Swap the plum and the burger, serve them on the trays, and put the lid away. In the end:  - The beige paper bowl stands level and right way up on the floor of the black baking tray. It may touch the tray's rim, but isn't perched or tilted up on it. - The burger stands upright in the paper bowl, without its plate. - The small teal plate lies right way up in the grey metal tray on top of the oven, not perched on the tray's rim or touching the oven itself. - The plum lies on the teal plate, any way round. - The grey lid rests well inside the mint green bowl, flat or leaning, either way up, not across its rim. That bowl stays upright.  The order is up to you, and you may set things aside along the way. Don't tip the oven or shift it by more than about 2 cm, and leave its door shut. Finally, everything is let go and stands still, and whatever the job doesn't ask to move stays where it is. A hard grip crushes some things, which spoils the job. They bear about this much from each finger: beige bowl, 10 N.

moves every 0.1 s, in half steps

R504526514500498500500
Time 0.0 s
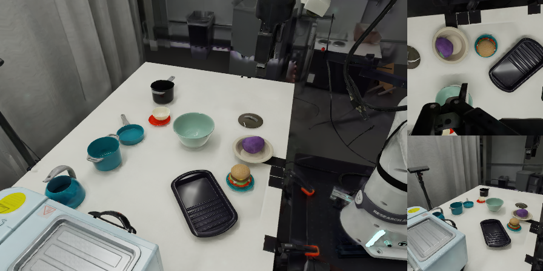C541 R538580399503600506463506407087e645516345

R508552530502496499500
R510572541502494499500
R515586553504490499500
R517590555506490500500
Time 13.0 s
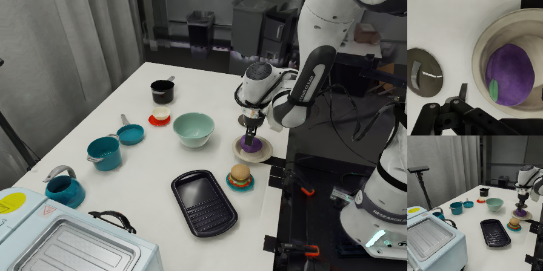C541 R548675449510595531471532410088e585522381

hold
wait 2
R501520496
R501536496
R501548496501500498500
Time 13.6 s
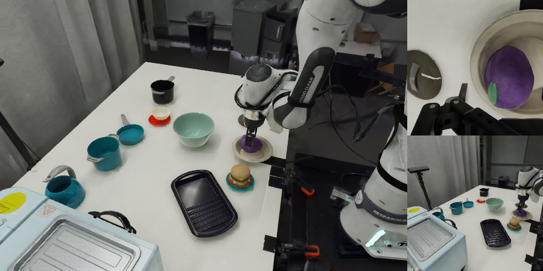C541 R549677448510595531471532410088e583523381

R499550498
R498544501
R495536503
R496528505
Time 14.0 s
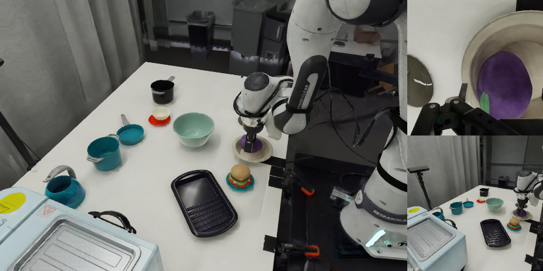C541 R549683447511594531471533410088e577527383

R496524505
R497522503
R498516501
R498516501
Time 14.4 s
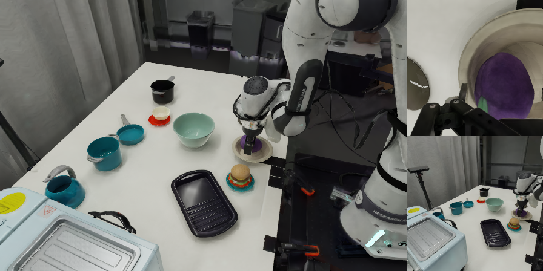C541 R549686448511594531471533410088e574529384

R498516501
R498512501
R498508501
R498506501
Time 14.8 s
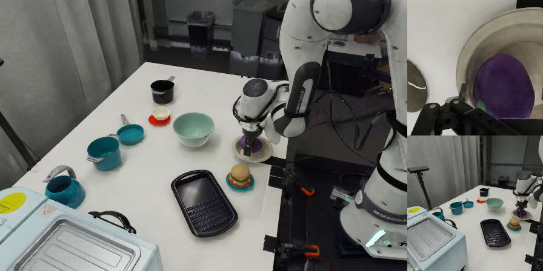C541 R549687448512594531471533410088e572531384

hold
hold
hold
R498500499499500502460
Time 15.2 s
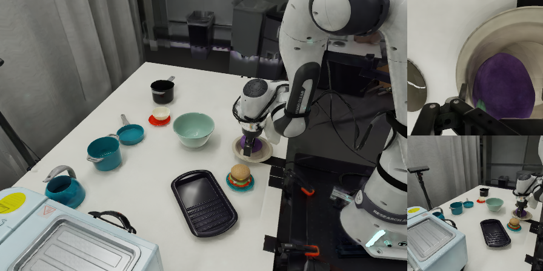C541 R548688448511594531471533410087e572531384

R500500500500500500460
R500500500500500500460
R500500500500500500460
R500500500500500500460
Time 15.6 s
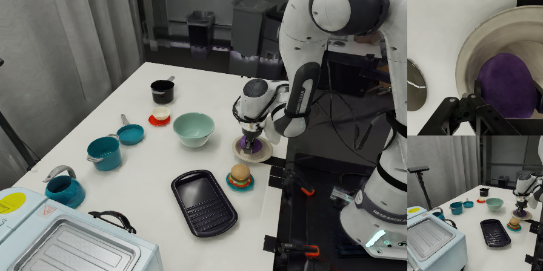C541 R548688448511594531471533410059e572531384

R500500500500500500460
R500500500500500500460
R500500500500500500460
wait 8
R501474498
R499446498
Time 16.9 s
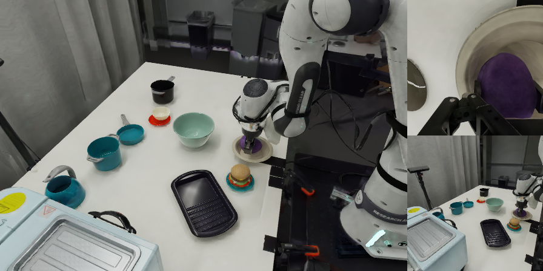C541 R548687448511594531471533410059e572531384

R487408488500494500490
R480374477501488498490
R464362453499482498490
R455364430497478497490
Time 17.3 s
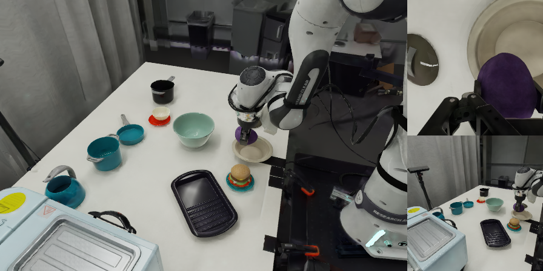C541 R541674448508594534476535409059e582523380

R452388418495476496490
R455412415495478496490
R459434421495480494490
R459450423494480494490
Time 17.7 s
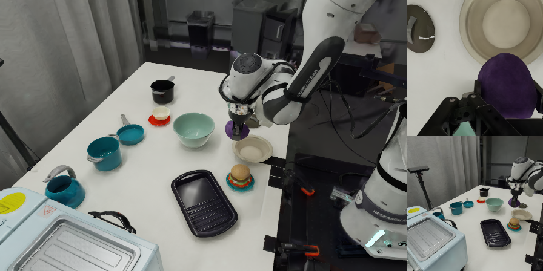C541 R531662438503594535485535407059e592517373

R454458423494480492490
R453464427496480493490
R451466428496480493490
R446468431498480493490
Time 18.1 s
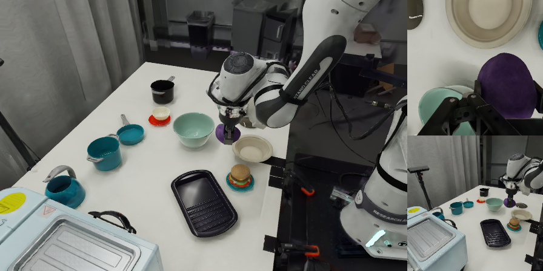C541 R522658430500594534493534406059e593516369

R445470435498482493490
R443472434498482493490
R441476434498482493490
R442480436498482493490
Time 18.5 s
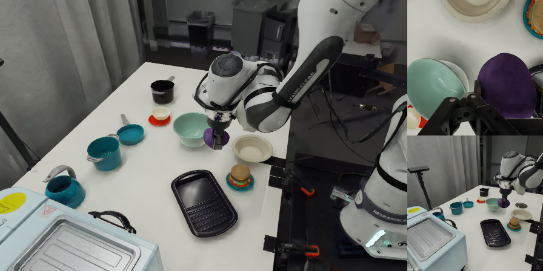C541 R511655420497594534502534406059e592516366

R440486436496482493490
R438492435496480493490
R438496437497480491490
R436502436499480491490
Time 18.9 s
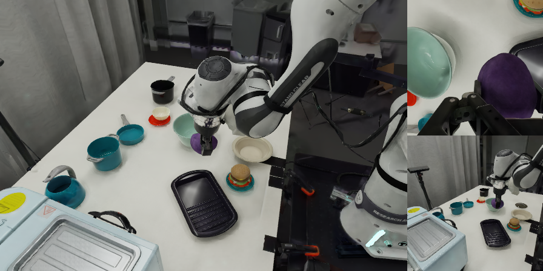C541 R500653411493594534511534407059e589516365

R434506436499480491490
R436510436499482491490
R434514436497482491490
R433516438497482491490
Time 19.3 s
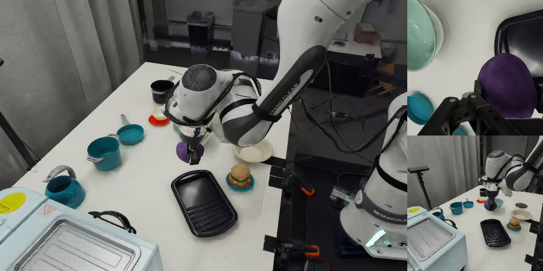C541 R490653401490594533519534408059e584518363

R435518440497482491490
R435524438499480491490
R433528438499480491490
R435530438499480491490
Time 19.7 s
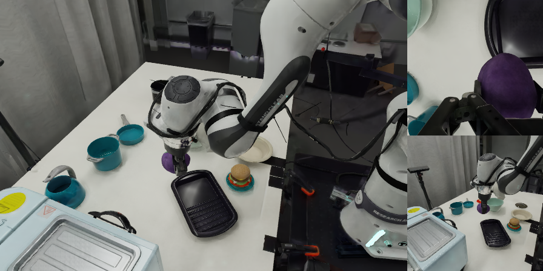C541 R480656394488594532526534410059e578521362

R435538440499480491490
R437544441499480491490
R439548446499482491490
R442560449500480492490
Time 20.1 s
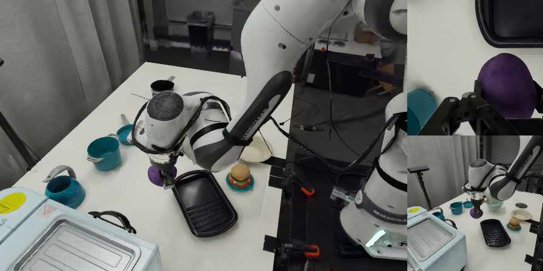C541 R471661386486594531534534412059e570526361

R446570452500480492490
R449572455500478494490
R457580464499478496490
R466580475499478498490
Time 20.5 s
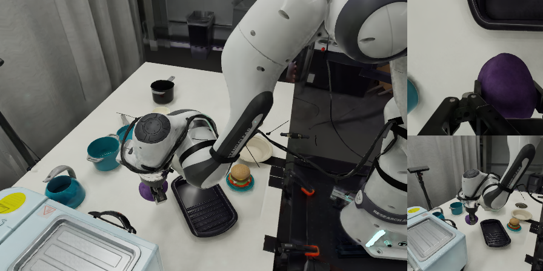C541 R464672379485594530543533416059e560534360

R474574482499480498490
R481562488501484498490
R486550491501488498490
R489538495501490498490
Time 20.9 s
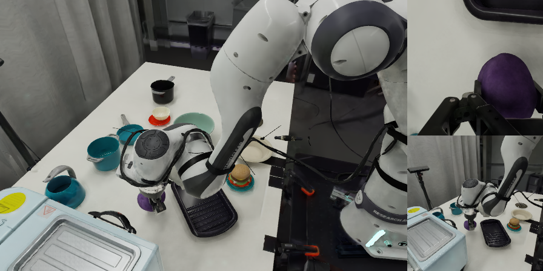C541 R461681377484595528548533418059e555540360

R491530495501492498490
R493526496501494498490
R495522496500494500490
R495520494
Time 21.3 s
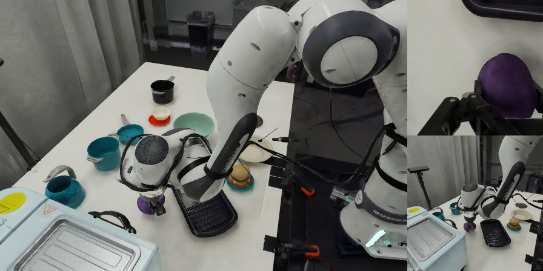C541 R461685377484595528549532419059e552543360

R497520495
R499520496
R499516496
R497510495
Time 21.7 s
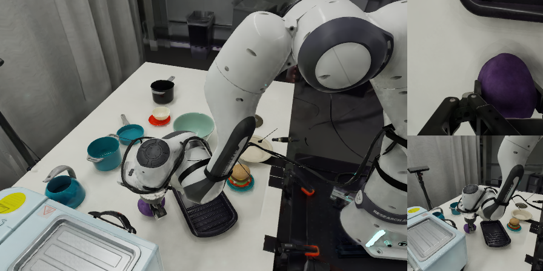C541 R461688377483595528550532420059e551544360

R497504495
R497502495
R500502494
R500502494
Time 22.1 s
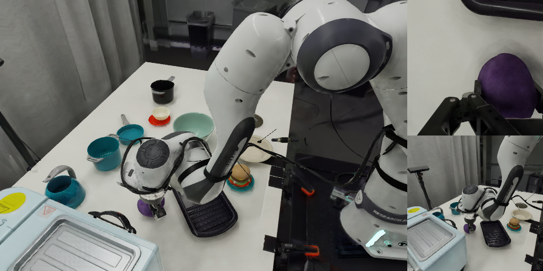C541 R460688377483595528550532420059e551545360

R502502494
R501502496
hold
hold
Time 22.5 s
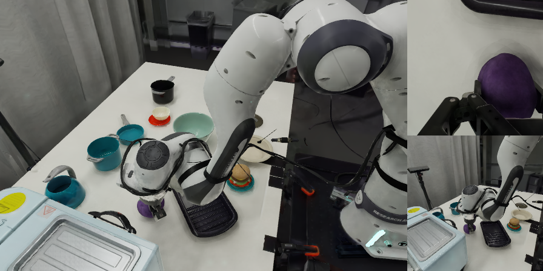C541 R460688377483595528551533420059e551545360

hold
R502500501500500500529
R502500501500500500529
R502500501500500500529
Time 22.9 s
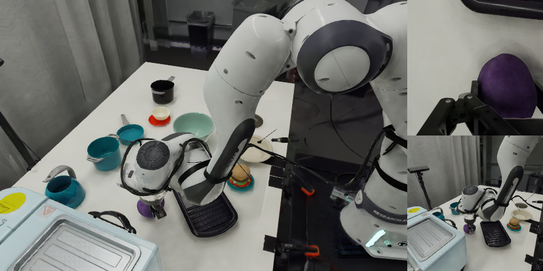C541 R460688377483595528551533420066e551545360

R502500501500500500522
R501498498500500500514
hold
hold
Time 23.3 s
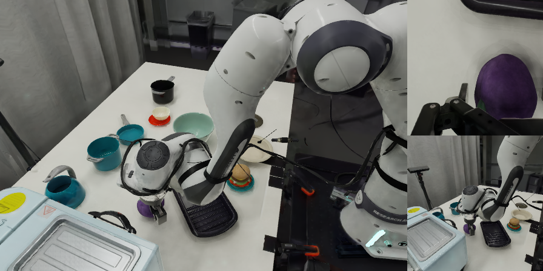C541 R460688377483595528551533420088e551545360

hold
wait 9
R501456502501502498500
R503416503500504500500
R508396507502520499500
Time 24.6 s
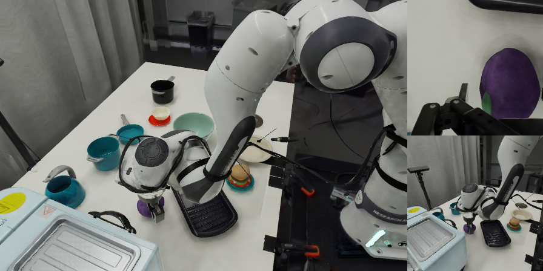C541 R458684377482594528549534419088e552543359

R522390509505536497500
R536400511507548498460
R543414511507554498460
R549426517507556498460
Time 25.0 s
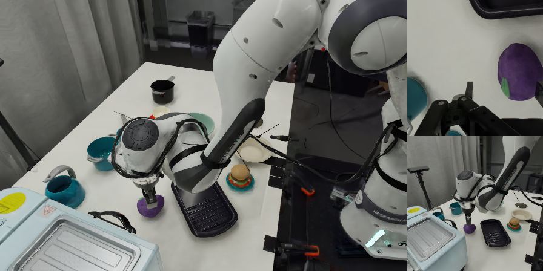C541 R460669379487593535529537412071e559535357

R553434525507556496460
R556440534509558497464
R560444537509558497474
R563450540509558497483
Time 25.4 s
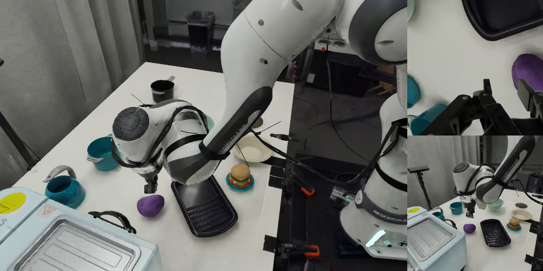C541 R466660385497591541503541409034e563531356

R562454542507558496493
R566460543508558494500
R566464545508558494500
R564468545508558494500
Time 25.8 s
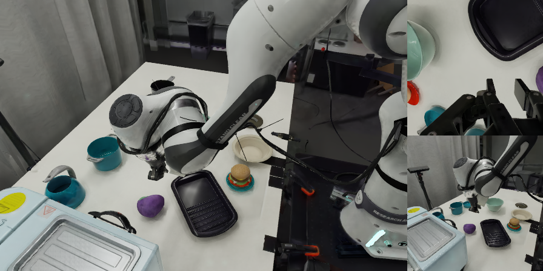C541 R474655391509589544481545413030e566529355

R562472544508558494500
R559476545507558492500
R559478545507558492500
R557482545507558492500
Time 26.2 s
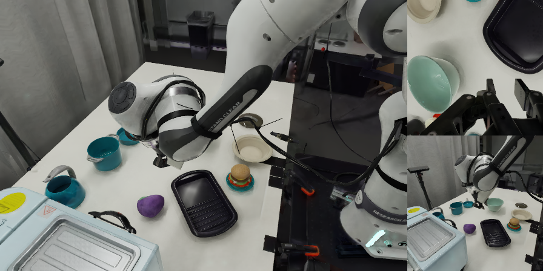C541 R484652400525587543455549426030e567528357

R557486545507558492500
R557490545505558491500
R555496546505558491500
R554500548504558489500
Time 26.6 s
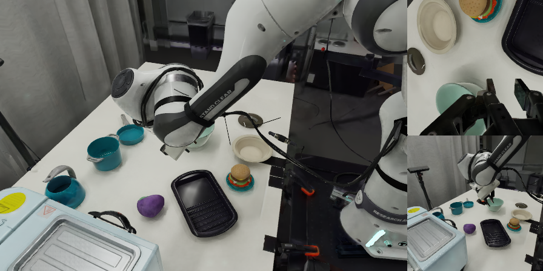C541 R493649408538585537437553443030e566528358

R552504547504558489500
R550506547502558488500
R550506547502558488500
R549508544502558488500
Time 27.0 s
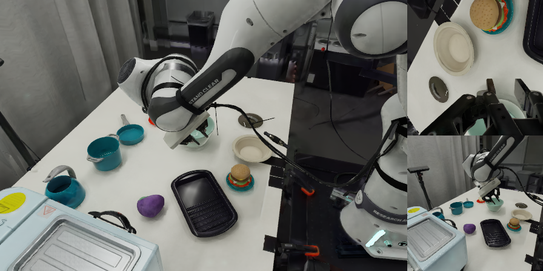C541 R502649416550583526425556465030e564531362

R549508544500558487500
R547510544500558487500
R547510544498558487500
R547512544498558487500
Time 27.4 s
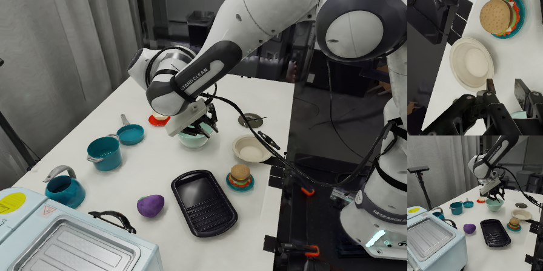C541 R511649424559580511421560488030e561534367

R545512543498558487500
R546514541495558488500
R544514541495558488500
R544514541493558488500
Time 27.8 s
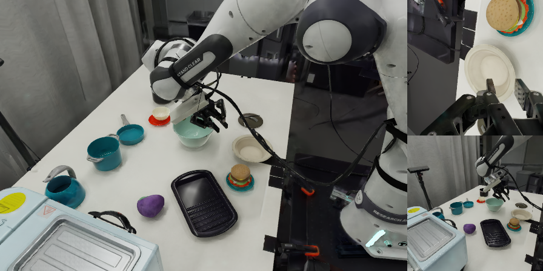C541 R518650430563578496423563509030e559537372

R544514541493558488500
R542516540491558489500
R540518541491558489500
R540518541490556491500
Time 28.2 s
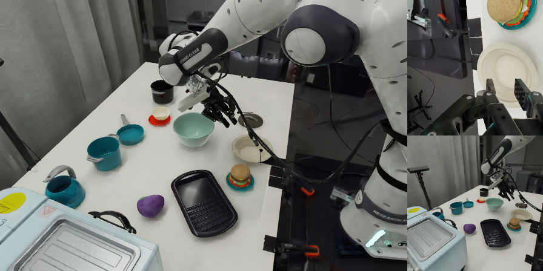C541 R528652439562574474433567532030e558543381

R540520541490556491500
R540520541488556490500
R538520539488558490500
R538522541488558492500
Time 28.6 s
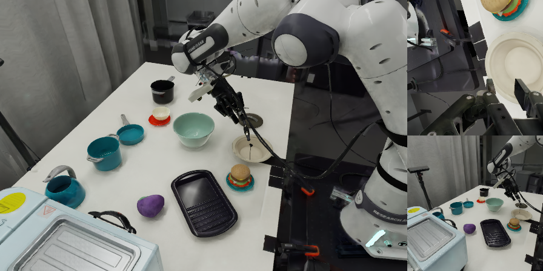C541 R536654446554571456447570548030e559548391

R538522541487558494500
R538524541487556494500
R536522540485556495500
R536524540485556495500
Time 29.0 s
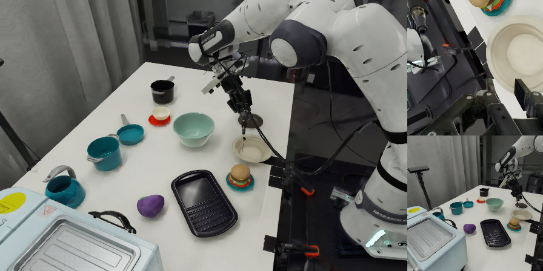C541 R544657453541568440464573559030e562554401

R533526542484556497500
R535528542484556497500
R535528542484556499500
R535528542484556499500
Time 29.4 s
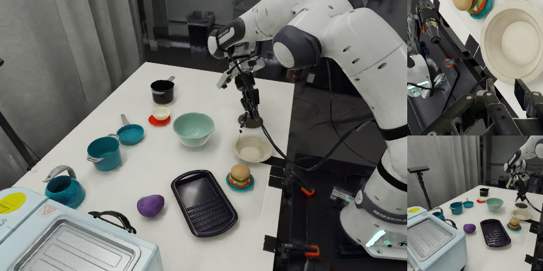C541 R552661460522565428483576563030e568559411

R533530542483556501500
R534532540485556502500
R534534538484556504500
R533538535484556504500
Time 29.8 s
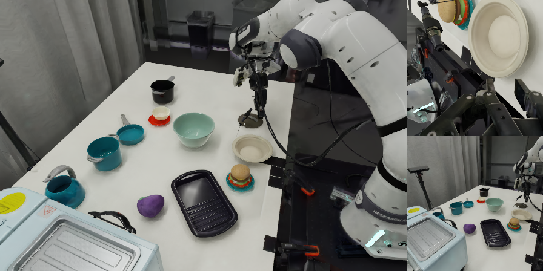C541 R560666466500562422502578562030e576565419

R532540531484556505500
R522548517484554505500
R511550504485550508500
R500546494488540507500
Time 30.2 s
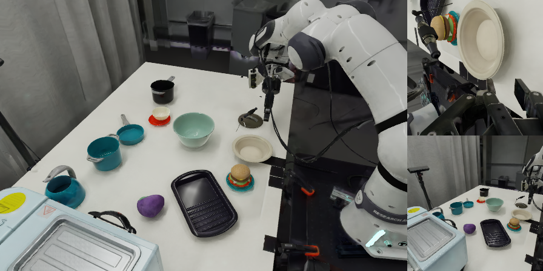C541 R565672470478558421517582555030e583568425

R487538481490530505500
R477532478494524505500
R472524477496520505500
R472520477496516505500
